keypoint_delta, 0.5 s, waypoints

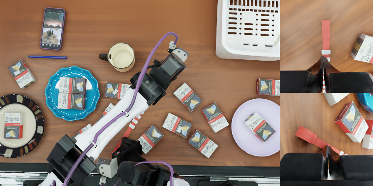R -76 825 -107, -64 67 38, -1 -50 86, 0. L 47 812 101, 22 92 33, 84 -1 -54, 0. Camera 844, -2 100 8, 100 2 0

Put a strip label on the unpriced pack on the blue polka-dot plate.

R501500500498502496499498504 L505486501508493513508493513
